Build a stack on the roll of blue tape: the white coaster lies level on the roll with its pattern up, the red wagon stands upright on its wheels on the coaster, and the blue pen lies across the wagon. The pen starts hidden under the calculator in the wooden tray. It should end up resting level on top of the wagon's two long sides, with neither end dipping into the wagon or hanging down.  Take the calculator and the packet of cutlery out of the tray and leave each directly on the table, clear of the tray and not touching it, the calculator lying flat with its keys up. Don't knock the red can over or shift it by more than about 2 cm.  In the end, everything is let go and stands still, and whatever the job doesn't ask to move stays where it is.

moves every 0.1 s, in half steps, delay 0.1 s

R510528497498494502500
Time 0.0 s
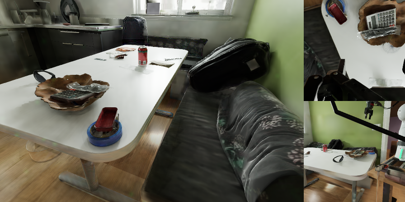C530 R433472349518598512418508556089e336404256

R521554492496488502500
R541600485494476503500
R558634481494468505500
R568658478491464507500
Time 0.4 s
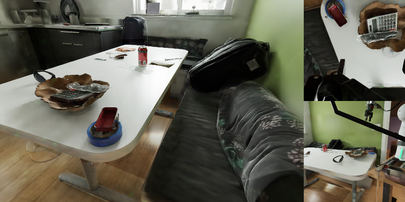C530 R437482347515598512414507550089e340402259

R572668478489460507500
R574668482488460505500
R574666484488458505500
R576666484488458505500
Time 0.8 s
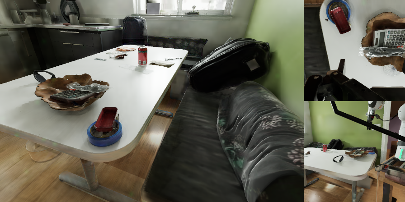C530 R446508343508599509406505533089e353399269

R576666484490458505500
R578666485489458507500
R582664485489458507500
R585664487488460505500
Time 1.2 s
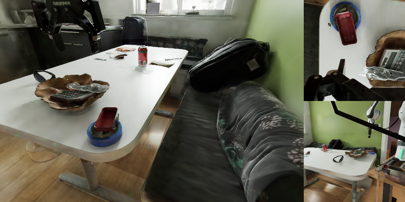C530 R453529339503600506401502515089e368399283

R587664489488460503500
R570644498490472501500
R552622502494482499500
R536576507498490500500
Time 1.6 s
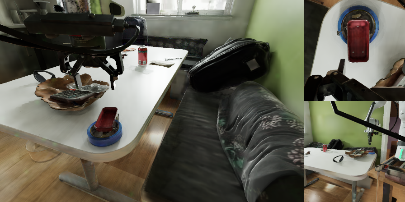C530 R461555337499600500400499498089e383406304

R525538508500494498500
R523508508
R521494510504496496500
R517490509504498498500
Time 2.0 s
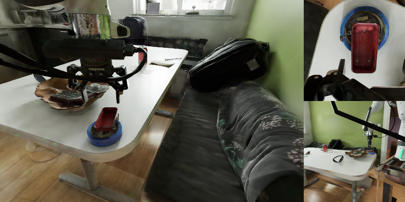C530 R463560337499600498400499497089e388411310

R513492507
R510494505
R504498502
hold
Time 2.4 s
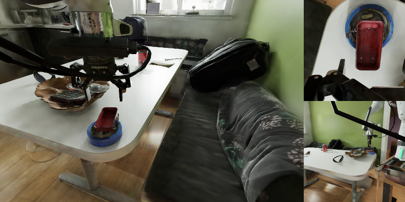C530 R465559337500600499400500496089e389411310

hold
hold
hold
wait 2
R500522500500500500482
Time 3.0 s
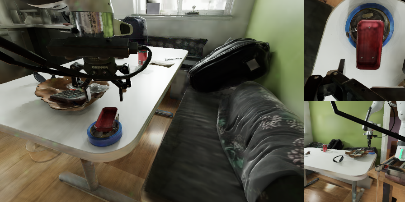C530 R465559338500600500400500496089e389411310

R500546500500500500482
R502564498500500500485
R504578496
R508572497
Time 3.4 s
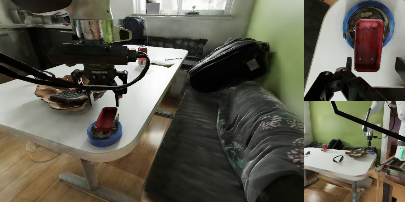C530 R463565338499600501400499496070e392413312

R510562497
R512540499
R512522501
R512510503500500496460
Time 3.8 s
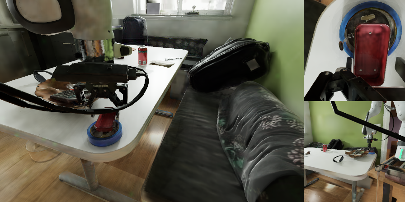C530 R463572337498600500400498496070e396417315

R510504503500500496460
R506504501500500498460
R502504498500500500460
R502504498498500500460
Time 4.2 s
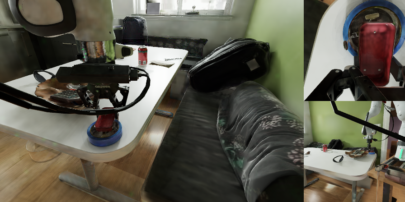C530 R465572338500600500400500496050e396418316

R500504498498500500460
R500504498498500500460
R500504498
R500504498
R500504498
R500504498
R500480498
R500458498
R502416504
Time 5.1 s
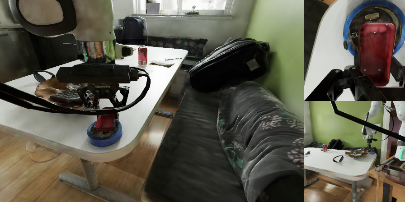C530 R465572338500600500400500495050e395417315

R497378512
R497356554
R496350590504504504490
R501390629504504504490
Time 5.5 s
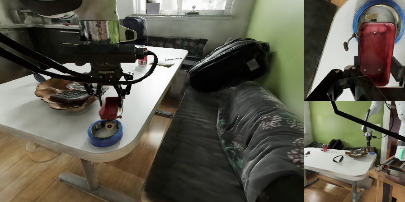C530 R469558343502600499400502495050e391413313

R507434651502504504490
R515476660500504504490
R520502666496504506490
R528534663496504506490
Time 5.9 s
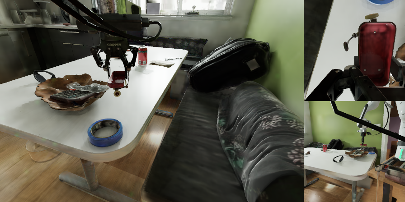C530 R470550367502600502400502495050e389415317

R533554659496504506490
R529588627496504504490
R524612596496504504490
R515602557497504506490
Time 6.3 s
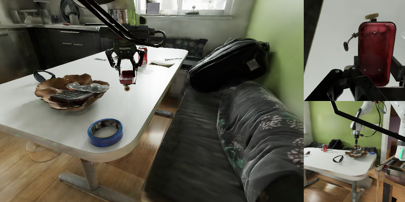C530 R474561387502600500400502494050e394427329

R513580533500506504490
R512546521502506502490
R511522517504506500490
R500500500500500500490
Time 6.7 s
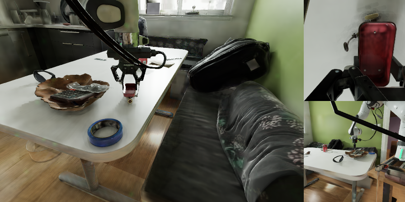C530 R475573390501600498400500494050e398436335

R500500500
hold
hold
R498500498500500500521
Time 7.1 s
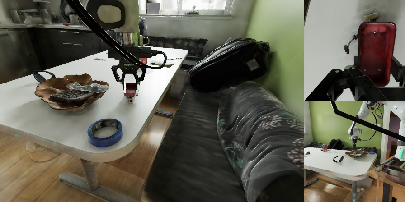C530 R475573390501600498400501494050e399437335

R498500498500500500521
R498500498500500500521
R500498500500500500514
R502490502
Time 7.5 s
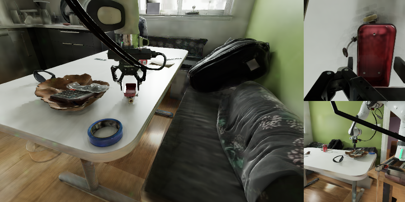C530 R475575389500600497400500494069e399437336

R502486504
R502486504
R500488502
R498490500
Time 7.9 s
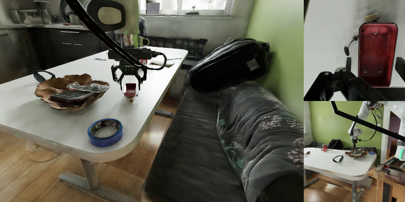C530 R475574390501600498400501494071e399437336

R496492498
R496496496
R494498496
R495480494
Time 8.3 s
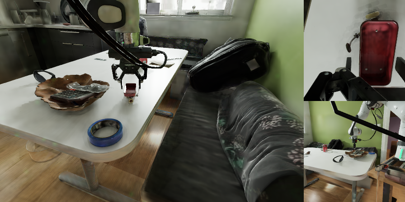C530 R476573391501600498400501494071e398436335

R495460494
R475434510500512502518
R456416522500524502518
R419438551500536502515
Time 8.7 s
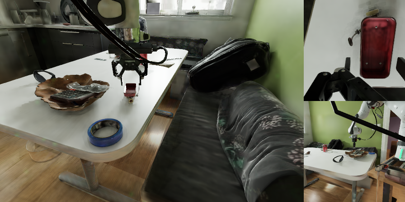C530 R475567393501600500400501498084e396434335

R389468573500542502505
R372504587500544502500
R370528589498542502500
R378538592500542500500
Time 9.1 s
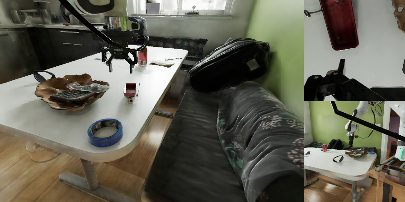C530 R461562405500600501401500515089e390430336

R388542595500542500500
R398546596502546498500
R405550600504548498500
R433554583504536496500
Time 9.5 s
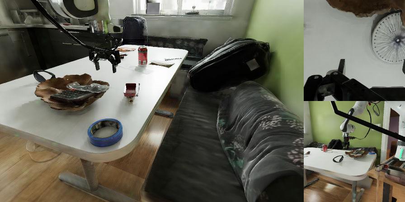C530 R439566420499600501407499537089e382432342

R458556565502524496500
R488546541502514496500
R506532525500510496500
R515522517502508498500
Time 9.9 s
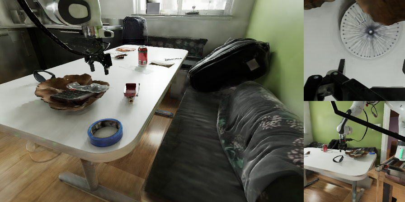C530 R432571426500600501410499544089e378436346

R513514515502506498500
R509512515
R507512515
R507512513
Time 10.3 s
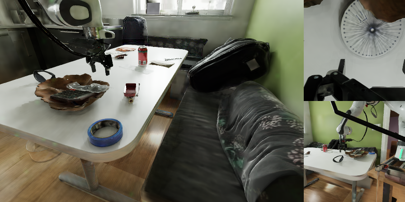C530 R433572426500600502411499546089e378437346

R503512510
R501508506
R500504504
hold
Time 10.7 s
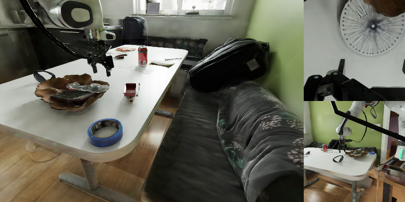C530 R433574428501600502411500547089e378439348

R500496498
R500496496
R500496496
R498496498
R496496498
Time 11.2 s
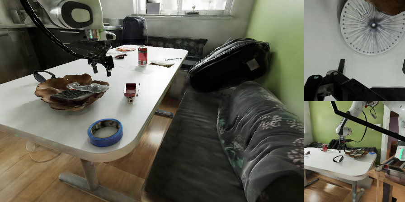C530 R434574428501600502412500547089e378440348

R496496498
R496496498
R496496498
R495512492
R491528485
R491538485
R493546487
R495542494
R496536498
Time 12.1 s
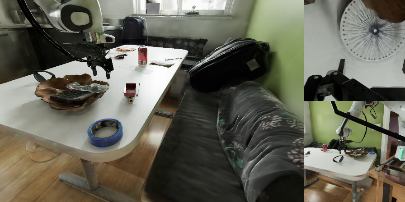C530 R433577426501600502412500547089e378440348

R498528500
R500524502
R500518504
R500514504
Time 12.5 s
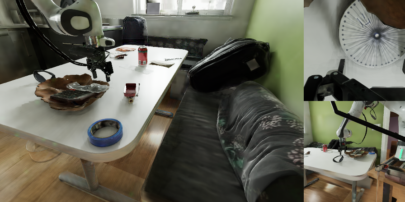C530 R433580426502600501412501547089e378442349

R500512504
R500512504
R500512504
R500512504
R502510504
R504508502
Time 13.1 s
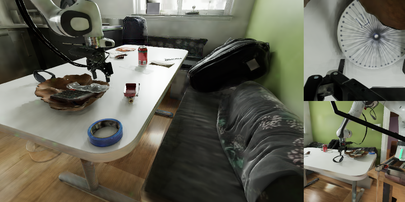C530 R432582426501600502412500547089e378443349

R504504502
R504500504
R502498504
hold
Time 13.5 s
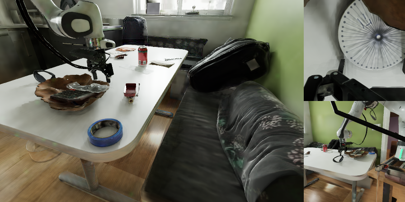C530 R433582426501600502412500547089e379443349

hold
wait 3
R497504494
R493506487
R491506485
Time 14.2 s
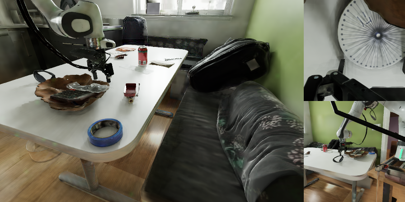C530 R433582426501600502412500547089e379443350

R491504483
R491500483
R491498483
R491498483
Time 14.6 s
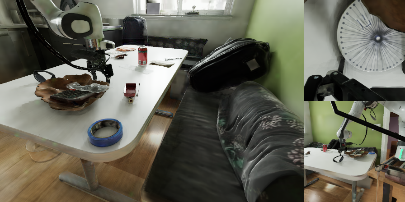C530 R432583426501600502411499547089e379444350

R492500481
R490502479
R488504477
R488504477
R488504477
R488504477
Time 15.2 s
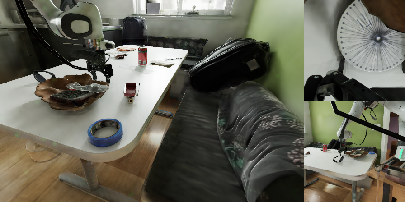C530 R432583426501600503411500546089e379443350

R488502477
R488502477
R490502479
R491502485
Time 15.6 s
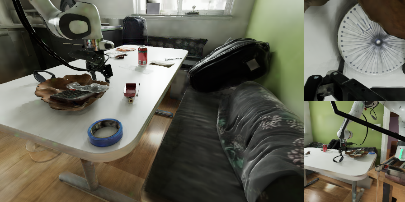C530 R432583424501600503411500546089e379442349

R495502490
R495502494
R496502496
R496502498
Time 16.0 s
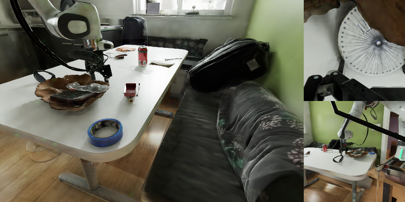C530 R431583423501600503412500547089e379441349

R498502498
R498502498
R498502498
R498502498
R498502498
R498502498
R498502498
R498502498
R500498502
R502494504
R503494508
R505494510498502500500
R505496510
R503496510498504500500
R503496508
R501496506
R502496504
R500496500
R498496498
R497498494
R497500494
R497500494
R497502494
R497504494
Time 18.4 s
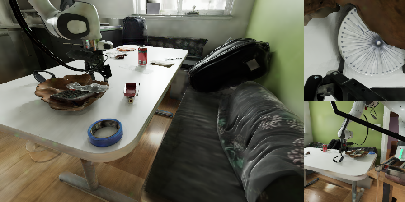C530 R431583422501600503412500547089e379441349

R497504494
R496504496
R498504496
R498504498
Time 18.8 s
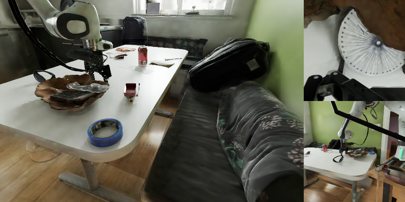C530 R431583422501600502412500547089e379441348

R498504498
R498504498
R498504498
R498504498
R498504498
R498504498
R498504498
R498504498
R498504498
R500498502
R501494506
R503494508
R505494510
R505494510
R505496510498506500500
R503496508498506500500
R501496506498506500500
R502496504
R500496500
R498496498
R496498496498504500500
R495500494
R495500494
R497502494
R497504494
R496504496
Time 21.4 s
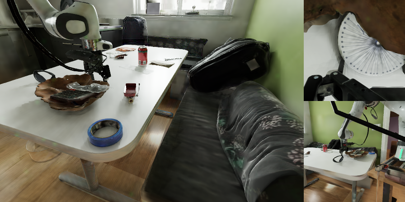C530 R430583421501600502412500547089e378440348

R498504496
R498504498
R498504498
R498504498
R498504498
R498504498
R498504498
R498504498
R498504498
R498504498
R498504498
R498504498
R498504498500502500495
R498504498500502500495
R498504498500502500495
R498504498
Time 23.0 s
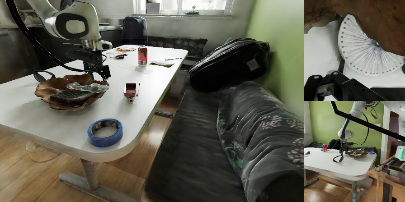C530 R430583421501600502412500547088e378440348

R498504498
R498504498
R498504498
hold
hold
hold
hold
hold
hold
hold
hold
hold
hold
hold
hold
hold
hold
hold
R498504500500502500490
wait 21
R498500500
R498494500
R500492500
R502488504
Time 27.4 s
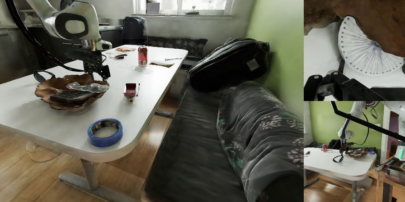C530 R430583421501600502412500547088e378440348

R505488510
R509486517
R516484529
R521482540
R531478557
R540474572
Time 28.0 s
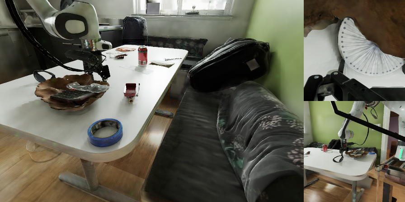C530 R430583421500600502412499548088e379441348

R549462580
R555450581
R553416565500494496490
R546386548498488496490
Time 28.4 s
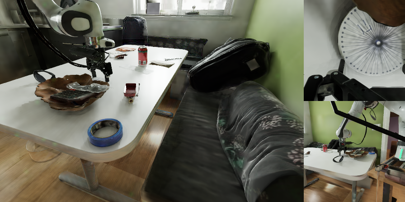C530 R432579429499600503412498548088e379442349

R540362521498484496490
R536346501498482496490
R539356461500480496490
R543374423498478498490
